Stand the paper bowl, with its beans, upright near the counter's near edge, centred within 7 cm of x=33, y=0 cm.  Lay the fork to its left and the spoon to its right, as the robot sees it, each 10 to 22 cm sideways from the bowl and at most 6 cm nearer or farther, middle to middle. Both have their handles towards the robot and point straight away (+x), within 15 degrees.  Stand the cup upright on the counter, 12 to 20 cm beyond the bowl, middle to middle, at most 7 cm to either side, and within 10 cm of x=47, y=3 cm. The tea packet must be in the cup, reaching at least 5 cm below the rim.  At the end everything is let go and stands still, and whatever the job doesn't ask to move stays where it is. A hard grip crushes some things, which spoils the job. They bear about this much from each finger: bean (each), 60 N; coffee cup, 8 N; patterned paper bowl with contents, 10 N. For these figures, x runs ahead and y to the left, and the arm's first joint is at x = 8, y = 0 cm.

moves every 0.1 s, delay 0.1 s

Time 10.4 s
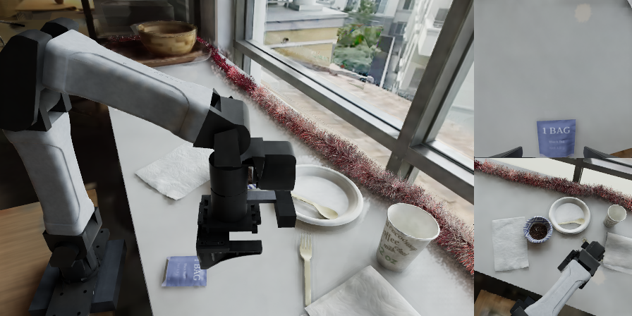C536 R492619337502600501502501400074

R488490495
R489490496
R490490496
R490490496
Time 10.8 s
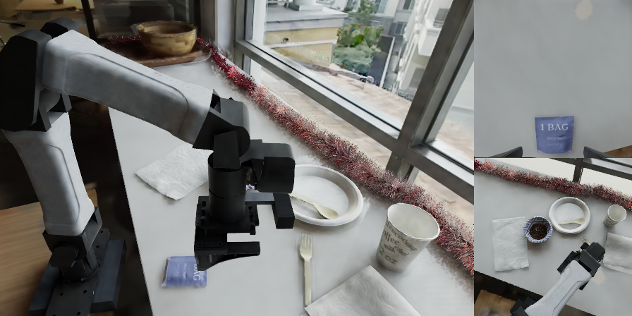C536 R491619337501600501504501400074

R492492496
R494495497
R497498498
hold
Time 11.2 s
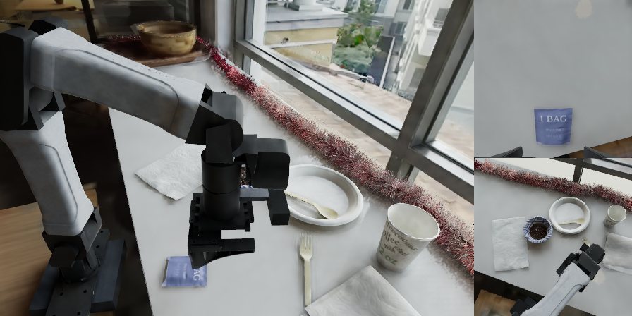C536 R488616336501600501504501400074

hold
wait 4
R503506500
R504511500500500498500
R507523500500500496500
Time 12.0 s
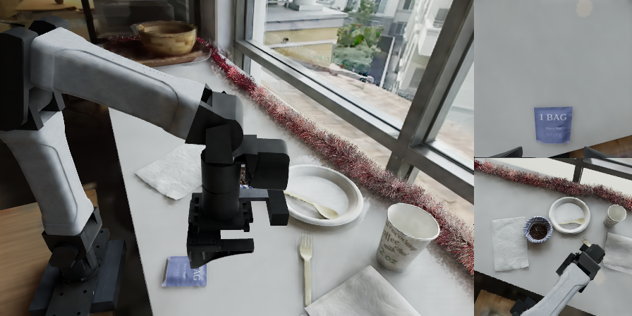C536 R488617336500600501504501400074

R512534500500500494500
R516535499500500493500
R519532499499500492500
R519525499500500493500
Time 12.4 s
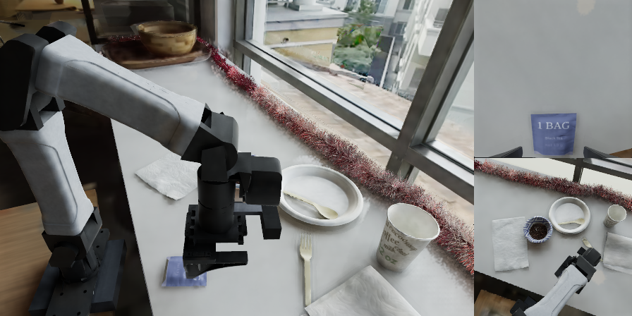C536 R486625336500600501504501400074

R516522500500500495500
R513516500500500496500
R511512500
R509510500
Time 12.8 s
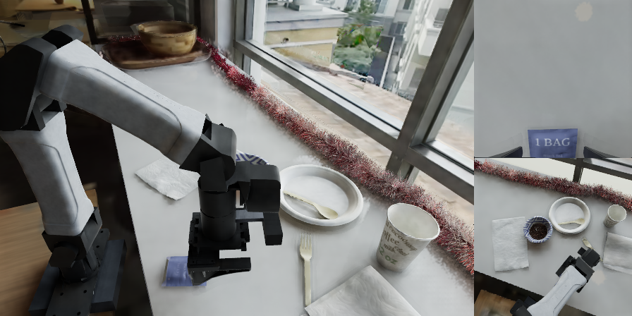C536 R488629336504600500504500400074

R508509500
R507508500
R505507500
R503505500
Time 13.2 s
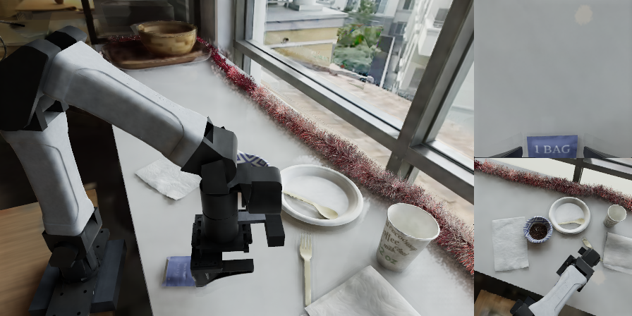C536 R490630336505600500504500400074

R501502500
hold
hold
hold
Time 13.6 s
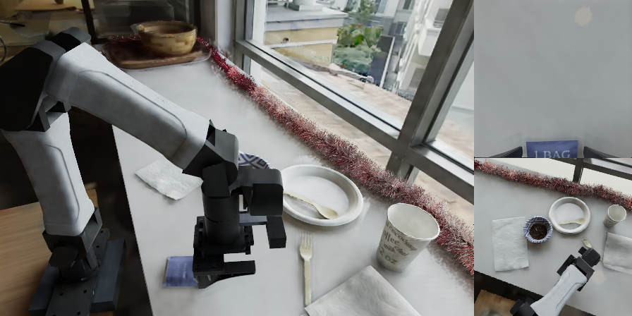C536 R491631336506600500504500400074

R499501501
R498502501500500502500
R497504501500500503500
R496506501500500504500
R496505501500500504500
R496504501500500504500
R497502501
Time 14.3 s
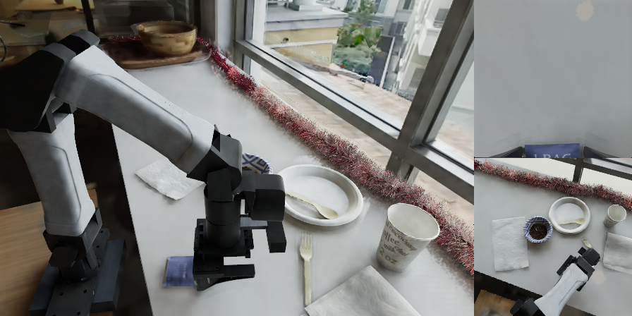C536 R490633336503600500504500400074

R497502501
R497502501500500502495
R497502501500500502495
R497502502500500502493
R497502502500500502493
